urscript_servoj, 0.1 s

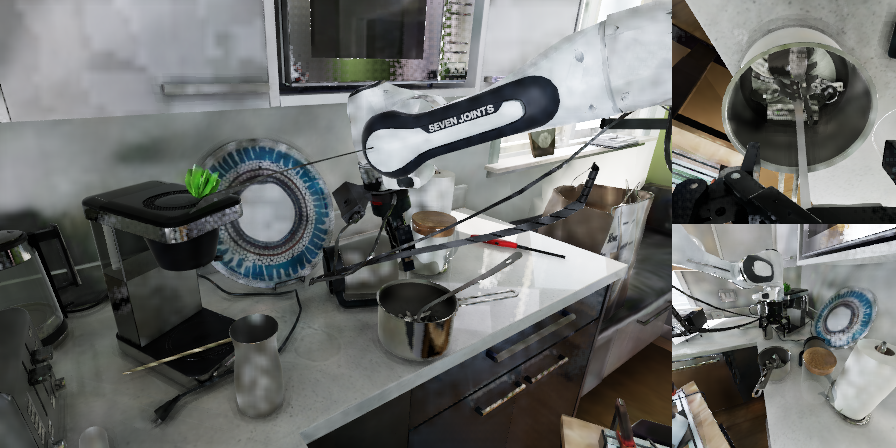R joints -8 3 -7 -106 -10 100 135, 508 -176 198, -20 -14 -97, 54 -84 1, 87. Camera 321 526 559, 40 -84 -37, -90 -43 -1
servoj([-0.1372, 0.0456, -0.1147, -1.8486, -0.1822, 1.7445, 2.3511])
rq_move(1)

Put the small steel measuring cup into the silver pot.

servoj([-0.1349, 0.0634, -0.1088, -1.8284, -0.1808, 1.7184, 2.3549])
